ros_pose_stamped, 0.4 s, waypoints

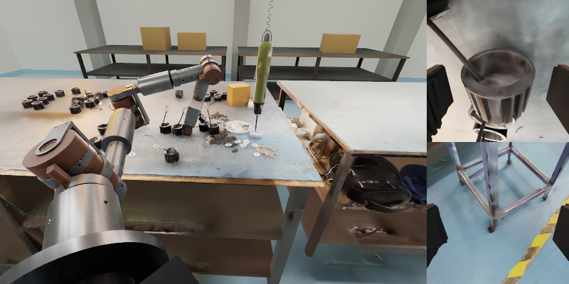R 673 -469 -340, 77 0 -64, 0 -100 0, 72. L 564 706 48, -7 35 -93, -76 -63 -18, 64. Base. Head 49 31. Camera 122 55 437, 57 64 -51, 75 -66 0
right_pose: {position: {x: 0.6729, y: -0.4694, z: -0.3402}, orientation: {x: 0.906, y: -0.002, z: 0.423, w: 0.002}}
right_gripper: {position: 0.0720}
left_pose: {position: {x: 0.5645, y: 0.7059, z: 0.0477}, orientation: {x: -0.895, y: 0.406, z: 0.106, w: 0.150}}
left_gripper: {position: 0.0638}
base: {forward: 0.0000, left: 0.0000, turn_left: 0.000}
head: {pan: 0.849, tilt: 0.549}

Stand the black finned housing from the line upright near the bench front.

right_pose: {position: {x: 0.6729, y: -0.4694, z: -0.3402}, orientation: {x: 0.906, y: -0.002, z: 0.424, w: 0.002}}
left_pose: {position: {x: 0.5640, y: 0.7098, z: 0.0355}, orientation: {x: -0.896, y: 0.406, z: 0.102, w: 0.150}}
left_gripper: {position: 0.0630}
